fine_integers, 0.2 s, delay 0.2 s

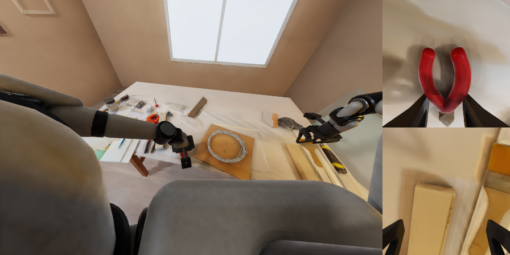R 386 -512 77, 16 0 -99, 0 -100 0, 77. L 383 104 13, 32 7 -95, -22 98 0, 32. Base. Camera 64 60 502, 70 0 -72, 1 -100 1
38632,-51210,7740,31295,-37,2466,7676,38340,10422,1309,-3054,27942,495,3189,0,0,0

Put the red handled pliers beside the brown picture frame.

38648,-51221,7737,31284,-45,2466,7671,38249,10333,1560,-3054,27943,494,0,0,0,0
